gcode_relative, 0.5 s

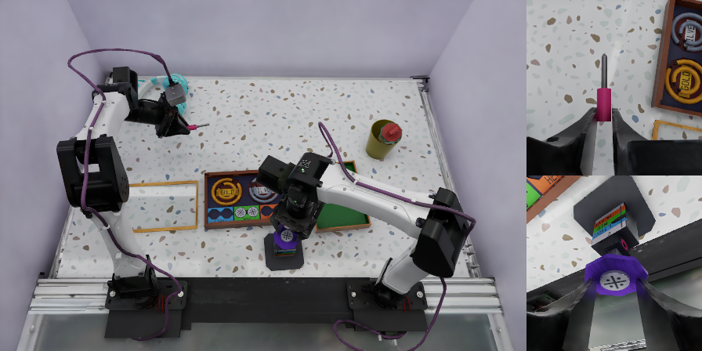R 123 -51 136, 4 -2 -100, -49 -87 0, 44. L 429 227 145, 23 -83 -51, -96 -27 2, 14. Camera -170 24 964, 48 -1 -88, 0 -100 1

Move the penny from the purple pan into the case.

T1 G91 G1 X-0.4 Y0.4 Z0.1 A0.1 B-0.1 C0.0 S44.5
T2 G91 G1 X0.0 Y0.0 Z0.0 A0.0 B0.0 C0.0 S0.0
